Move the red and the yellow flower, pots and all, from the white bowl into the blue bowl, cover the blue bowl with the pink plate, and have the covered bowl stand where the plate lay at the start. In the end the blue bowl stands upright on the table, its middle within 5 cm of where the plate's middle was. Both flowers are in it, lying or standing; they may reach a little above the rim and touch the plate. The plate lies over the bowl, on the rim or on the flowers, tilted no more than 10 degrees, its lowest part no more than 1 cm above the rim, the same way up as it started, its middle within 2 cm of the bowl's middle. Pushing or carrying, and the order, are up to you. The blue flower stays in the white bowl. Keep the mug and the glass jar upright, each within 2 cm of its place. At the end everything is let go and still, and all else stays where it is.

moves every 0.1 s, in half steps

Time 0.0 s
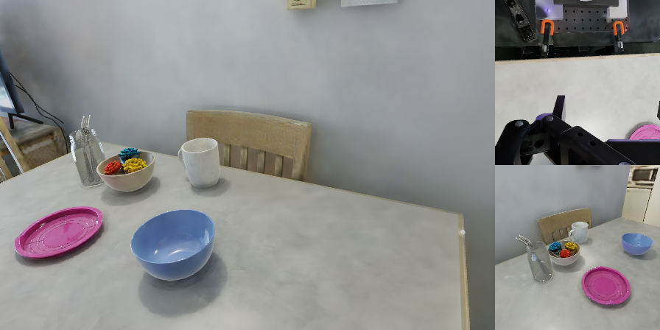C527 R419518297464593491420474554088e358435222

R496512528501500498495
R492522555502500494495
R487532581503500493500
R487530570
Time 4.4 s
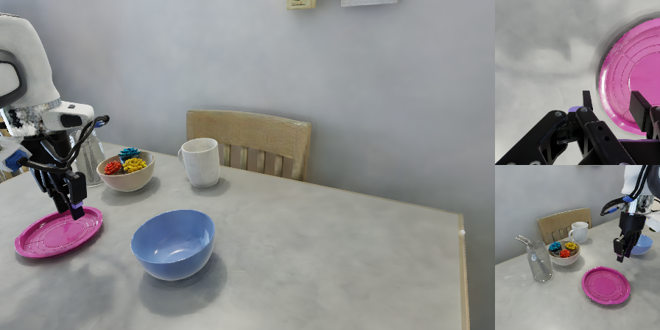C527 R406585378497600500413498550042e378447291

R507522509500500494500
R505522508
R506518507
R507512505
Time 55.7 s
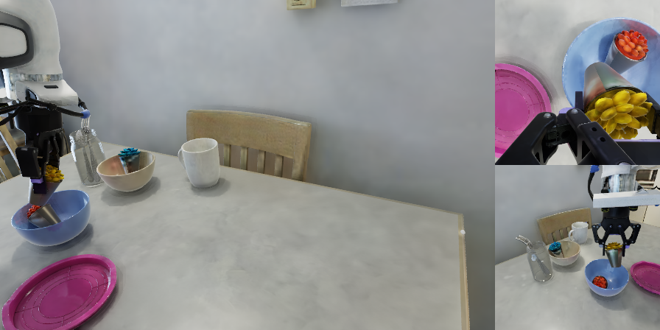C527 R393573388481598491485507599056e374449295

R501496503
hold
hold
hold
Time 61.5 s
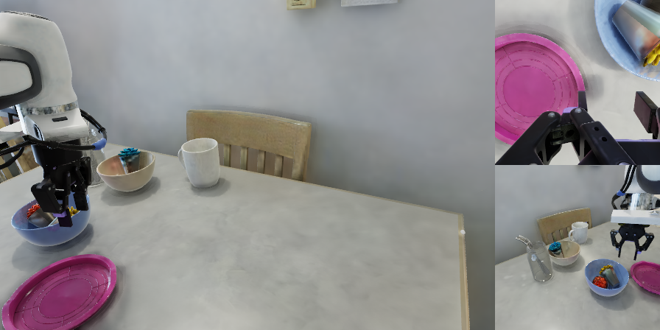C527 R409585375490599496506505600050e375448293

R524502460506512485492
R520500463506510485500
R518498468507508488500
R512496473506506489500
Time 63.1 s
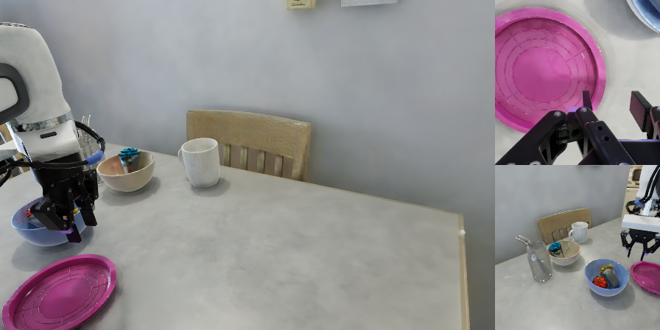C527 R416587367500600500517500599042e375445289

R498494495
hold
hold
R503504503
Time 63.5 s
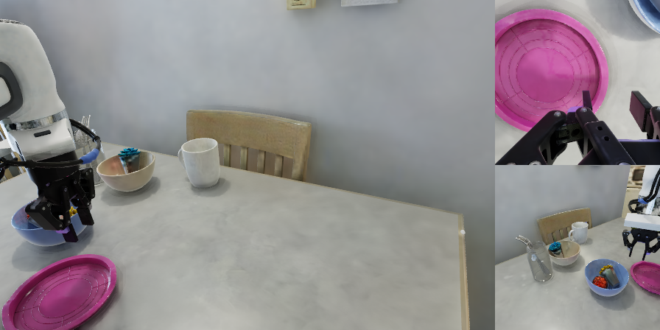C527 R416586366500600501516499599042e375445288

R503504503
R502504505
R502504505
R502504505
R502504505
R502504505
R502504505
R502534505
R504564508
R503578510
R498584510
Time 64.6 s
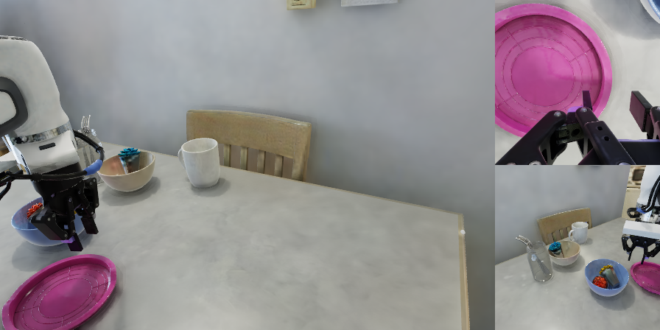C527 R417593366502600500516500599042e375447292

R498582510
R500568511
R500554511
R500532511502500505500
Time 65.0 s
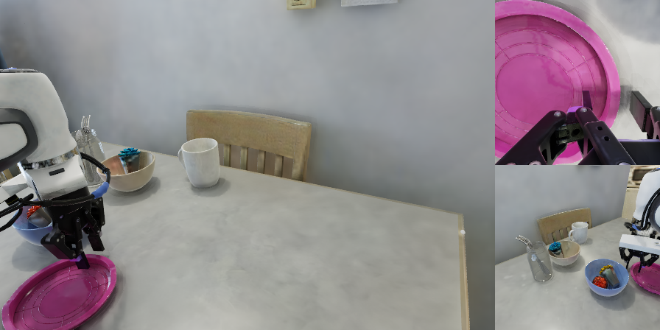C527 R417603366503600499517501599042e376453299

R500516511502500505500
R499506508502500505500
R497502507502500507500
R496502505502500507500
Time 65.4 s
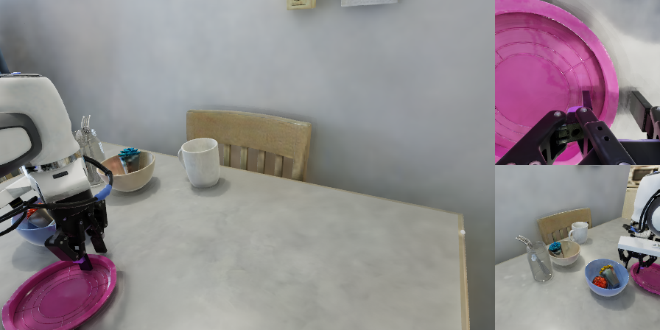C527 R417604367503600499517501599042e376454300

R494502504502500507500
R496502500502500505460
R496502500500500504460
R498500499499500502461
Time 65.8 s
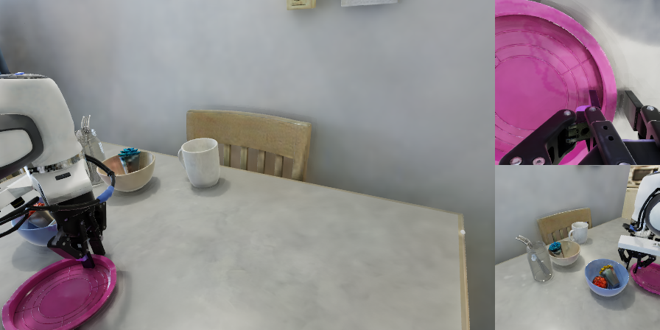C527 R417604367501600500517500599024e377454300

R498500499499500502471
R498500499499500502481
R498500499499500502488
R498500499500500500489
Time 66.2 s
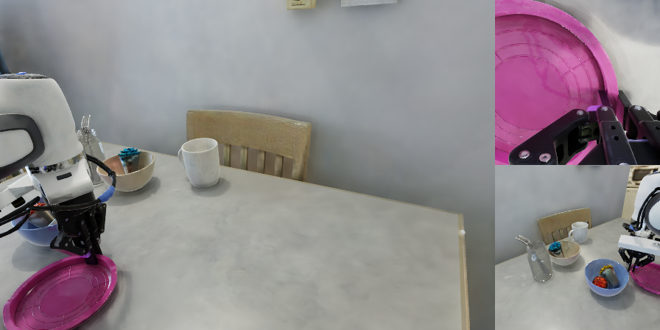C527 R417604367500600500517500599011e377454300

R498500499500500500489
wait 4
R496452500
R495404502
R478366519
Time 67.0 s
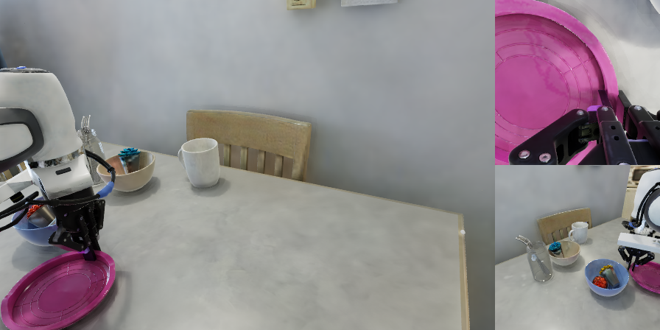C527 R416600369499600500516500599011e376452298

R466340534
R452360544
R446394548
R446428548498502495490
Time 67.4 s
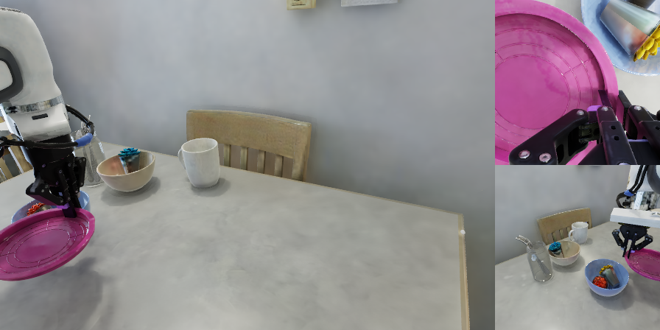C527 R408581377497600502515499599011e372445290

R467460532496504494490
R468474539496504494490
R467478548496504492490
R463480559496502492490
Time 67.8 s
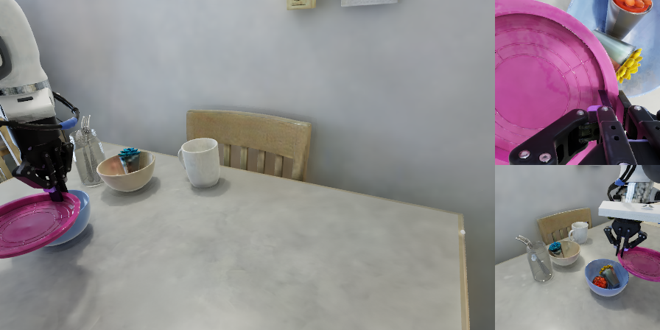C527 R400576384497600501516499599011e370445290

R468488552496502492490
R473498550496502492490
R480506542496502492490
R486510537496504492490
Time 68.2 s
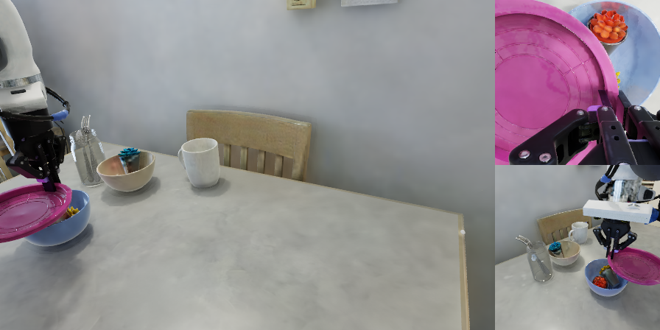C527 R393576391497600501515499599011e368447293

R489510534496504492490
R493506529496504492490
R495504526498502493490
R499502521498502493490
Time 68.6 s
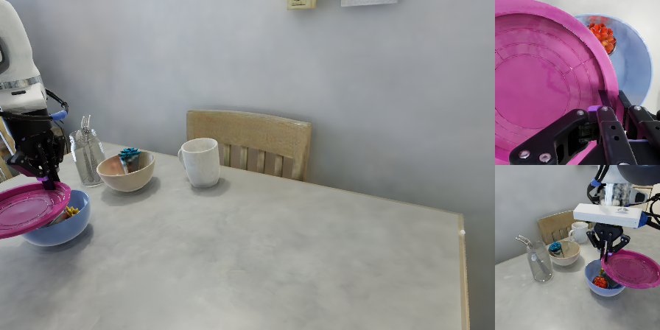C527 R390577395497600501516500599011e367450296

R497502518498502493490
R498502516498504493490
R496502518498504493490
R500502513498504493490
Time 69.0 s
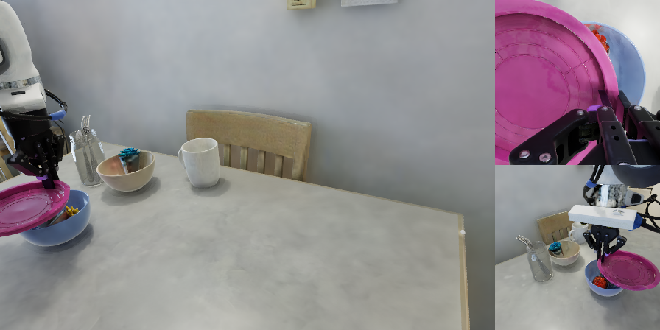C527 R388577397497600501516500599011e366451297

R503500510498502493490
R507500505498502493490
R509498504498502495490
R510498502498504495490
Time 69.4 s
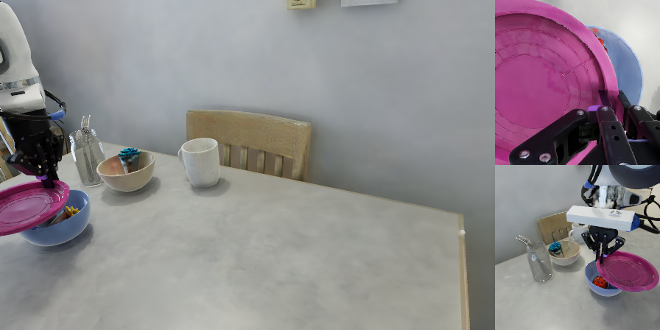C527 R388578398497600501516500599011e366451298

R510498502498504493490
R510500502498502493490
R508500501
R504500500
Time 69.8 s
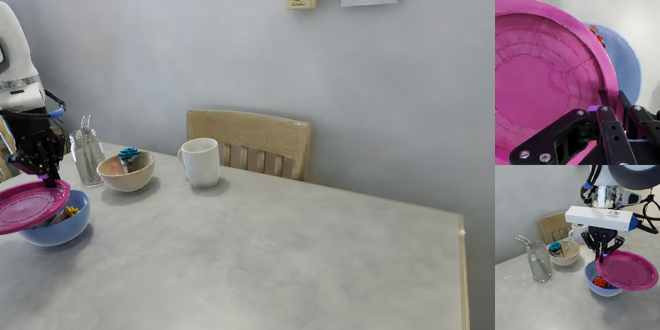C527 R389577398500600500517500599011e366451298

hold
hold
hold
hold
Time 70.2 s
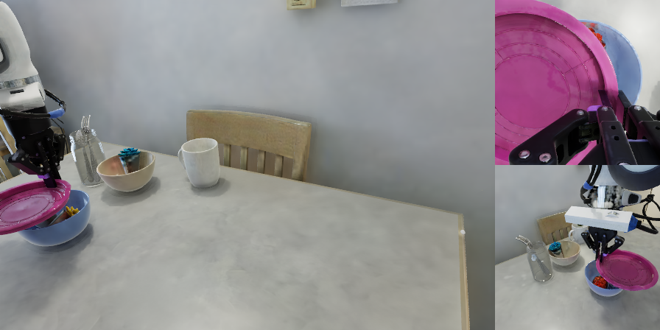C527 R389577398500600500517500599011e366451298

hold
R507502528
R510502548
R514504565
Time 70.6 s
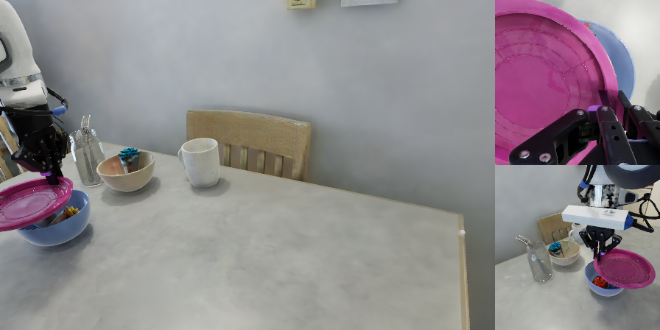C527 R389577401501600500516500599011e366453300

R512508558
R511520549
R509528540
R505530532
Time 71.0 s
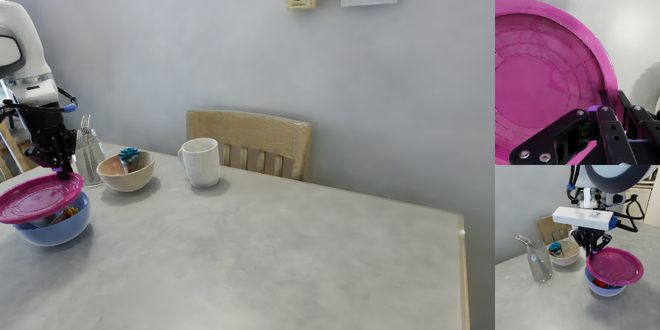C527 R391579407502600500516500599011e366458305

R503528527
R500524523500502506490
R499518519502502507490
R496518516502502507490
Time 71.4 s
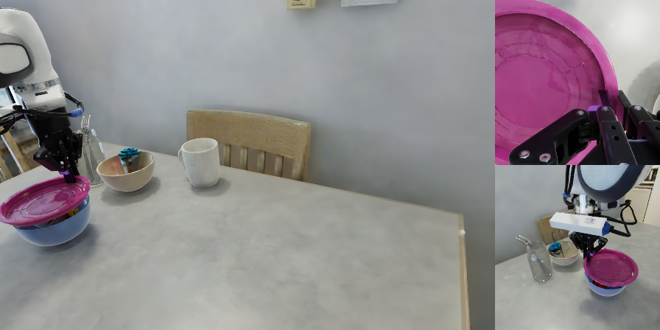C527 R393582410503600499516501599011e366461308

R494518511502502507490
R490520509502502507490
R491516507504502508490
R491512507504502508490
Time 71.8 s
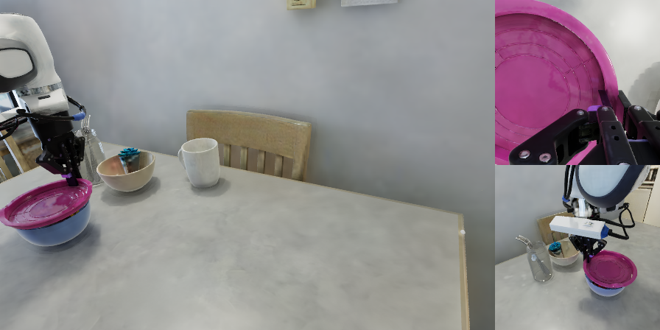C527 R393584410504600498516501599011e366462309

R490508509504502508490
R490504509504502508490
R490504509504502508490
R490504509504502508490
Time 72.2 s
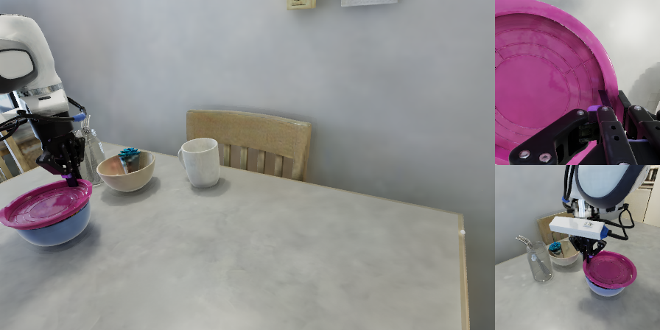C527 R392584410503600498516501599011e366463309

R491504507504502508490
R495504507502500505490
R499502504
hold
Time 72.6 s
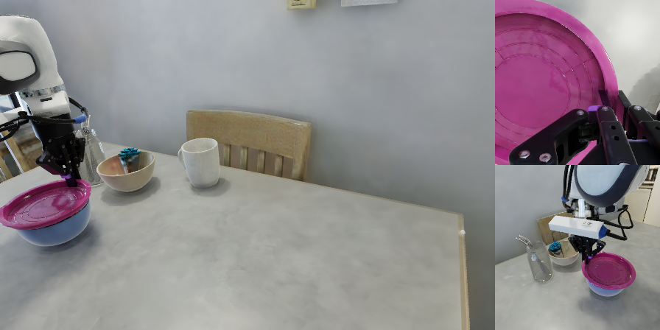C527 R392585411500600499517501598011e367463309

R499500502502498501522
R499500502502498501522
R499500502502500501521
R500500500500500500511
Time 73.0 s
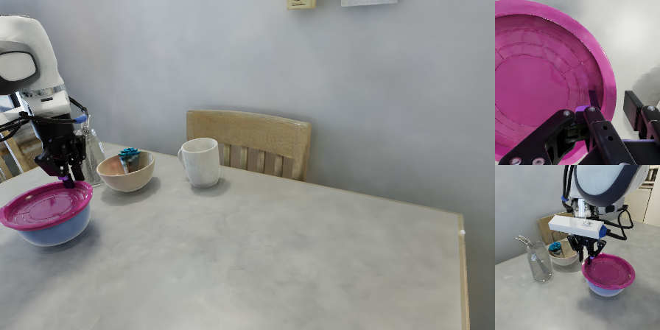C527 R391585411500600500517500599032e367463309

hold
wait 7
R501464496
R500426496
R499390487
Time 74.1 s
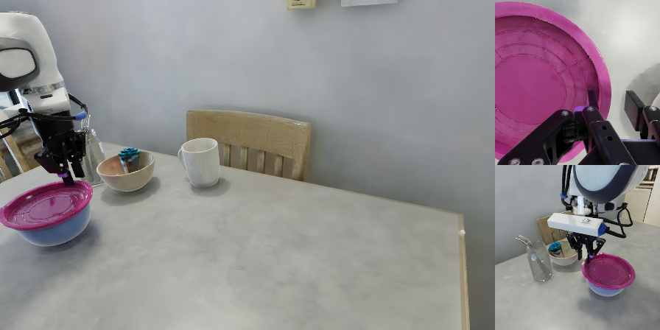C527 R391582412499600501517499599032e367462308

R497366473
R496356458
R497358445
R498400448495500496500
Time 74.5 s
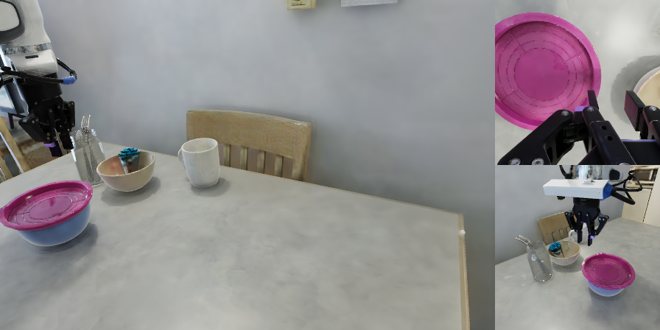C527 R391562412498600502516499599032e367455302

R499442452496500494500
R500478460496502494500
R503498465494502493500
R503500469494502493500
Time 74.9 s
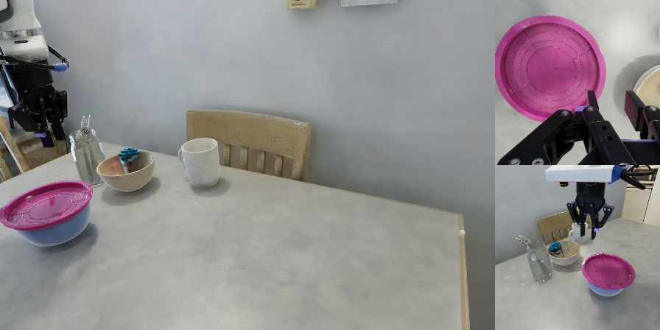C527 R390558409498600501516499599032e367451298

R505496474496502494500
R501492479498502495500
R499490485
R499490491
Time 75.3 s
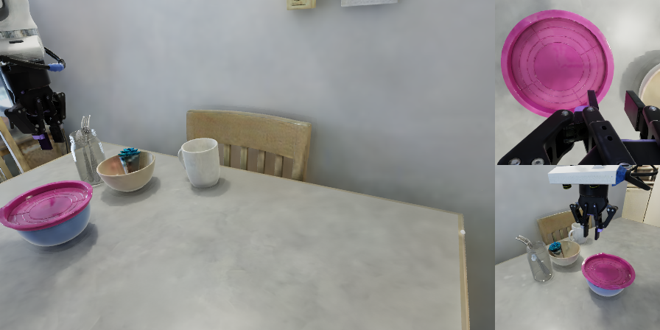C527 R390558406500600500516500599032e366450297

R500494496
hold
hold
R501504503
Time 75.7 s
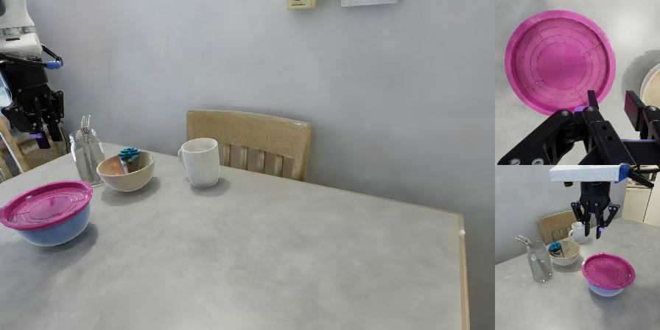C527 R390557405500600500517500599032e366449296

R500504504
R500502504
R500502504
R500502504
R500502504
R500502504
R500502504
R500502504
R500502504
R500502504
R500502504
R500502504
R500502504
R500502506
R500500506
R500500504
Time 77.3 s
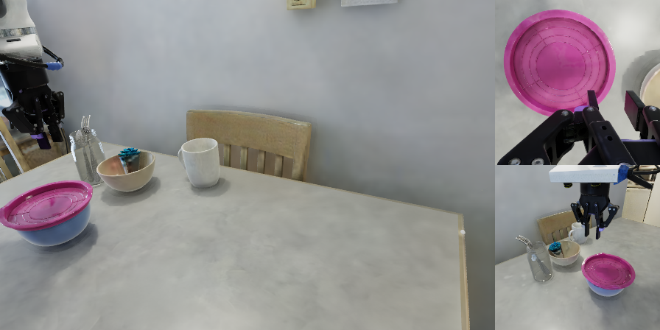C527 R391557406500600500517500599032e366450296

done
